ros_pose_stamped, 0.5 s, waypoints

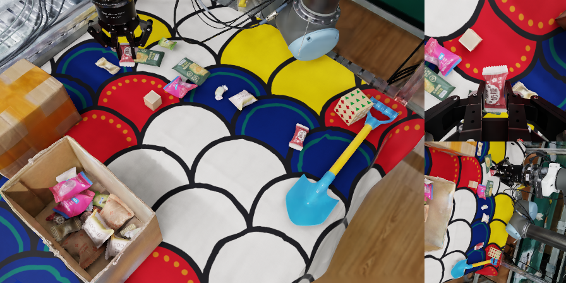R 431 -166 120, -1 0 -100, 67 -74 0, 28. Camera 784 327 744, -41 -28 -87, -62 79 4
pose: {position: {x: 0.4307, y: -0.1656, z: 0.1203}, orientation: {x: -0.933, y: -0.359, z: 0.002, w: 0.002}}
gripper: {position: 0.0285}

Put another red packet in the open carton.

pose: {position: {x: 0.4863, y: -0.1393, z: 0.1863}, orientation: {x: -0.933, y: -0.359, z: -0.019, w: -0.007}}
gripper: {position: 0.0287}
